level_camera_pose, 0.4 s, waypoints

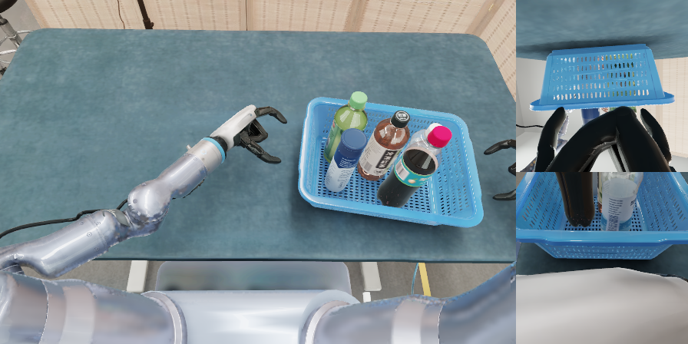R 489 578 336, -77 63 13, 16 -1 99, 96, tips -16 77 132, -24 158 132, -27 83 82, -42 84 70, -57 82 62. L 53 571 412, 97 21 -16, 17 -7 98, 89, tips 21 76 133, 33 153 134, 32 80 79, 45 82 66, 61 82 59. Camera 666, 1 86 51, 100 -1 0
R622645334423563513516499599096t500500500i500500500m500500500r500500500l500500500 L513643353597521484517493598089t500500500i500500500m500500500r500500500l500500500

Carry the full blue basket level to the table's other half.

R622646334423563512515499599096 L515645352595526484517499599095
